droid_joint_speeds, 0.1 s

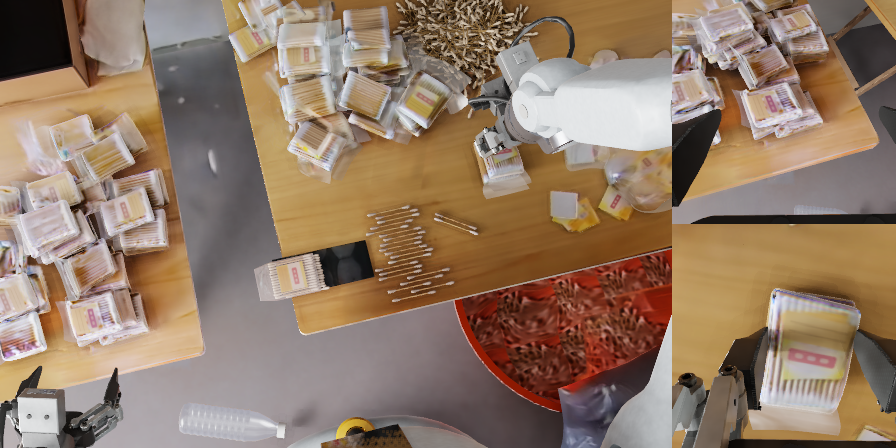R joints -132 -59 45 87 141 -20 7, 508 -315 36, 17 1 -99, 16 -99 2, 54. L joints 121 -68 -70 -136 -27 29 28, 292 337 175, 77 -21 -60, -25 -97 1, 98. Camera 110 38 1265, 26 -6 -96, -23 -97 0

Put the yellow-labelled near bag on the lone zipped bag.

[-0.03, -0.01, 0.00, -0.02, 0.00, 0.00, -0.01, 0.62, 0.00, 0.00, 0.00, 0.00, 0.00, 0.00, 0.00, 0.00]
